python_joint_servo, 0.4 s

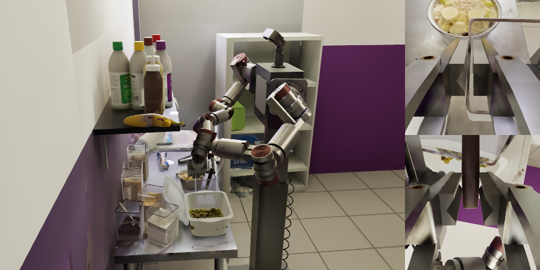R joints 146 -110 -115 -37 65 46 108, 316 262 163, 6 90 -43, -98 -3 -20, 16. L joints 43 37 -34 -85 -115 56 65, 383 240 127, -3 -77 -63, -100 0 4, 5. Camera 515 1775 891, -10 -93 -34, -99 11 0
right.servo_j([2.556, -1.922, -2.010, -0.652, 1.135, 0.810, 1.879])
right.gripper.move(0.016)
left.servo_j([0.750, 0.651, -0.599, -1.491, -2.015, 0.971, 1.140])
left.gripper.move(0.005)

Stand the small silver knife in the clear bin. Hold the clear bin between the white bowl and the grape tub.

right.servo_j([2.566, -1.913, -2.055, -0.641, 1.182, 0.788, 1.875])
right.gripper.move(0.000)
left.servo_j([0.762, 0.646, -0.600, -1.500, -2.012, 0.960, 1.144])
left.gripper.move(0.000)
